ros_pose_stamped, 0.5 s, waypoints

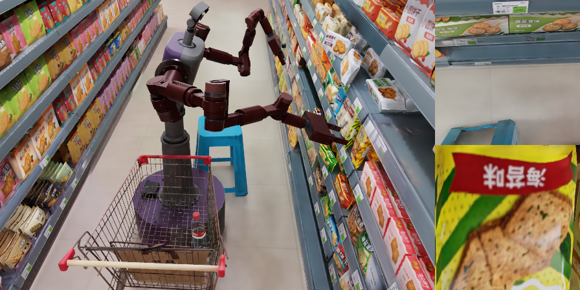R 785 -343 63, 93 14 -35, -15 99 0, 92. L 564 406 84, 50 -1 -87, 2 -100 2, 92. Base. Head -8 34. Camera 428 -1716 921, -9 82 -56, 99 11 0
right_pose: {position: {x: 0.7847, y: -0.3425, z: 0.0630}, orientation: {x: -0.061, y: 0.818, z: 0.044, w: 0.570}}
right_gripper: {position: 0.0918}
left_pose: {position: {x: 0.5643, y: 0.4056, z: 0.0839}, orientation: {x: 0.966, y: 0.011, z: 0.257, w: 0.006}}
left_gripper: {position: 0.0920}
base: {forward: 0.0000, left: 0.0000, turn_left: 0.000}
head: {pan: -0.138, tilt: 0.592}

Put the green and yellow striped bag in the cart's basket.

right_pose: {position: {x: 0.8306, y: -0.3339, z: 0.0620}, orientation: {x: -0.062, y: 0.818, z: 0.042, w: 0.571}}
left_pose: {position: {x: 0.5643, y: 0.4057, z: 0.0839}, orientation: {x: 0.966, y: 0.011, z: 0.257, w: 0.006}}
base: {forward: -0.0001, left: 0.0000, turn_left: 0.000}
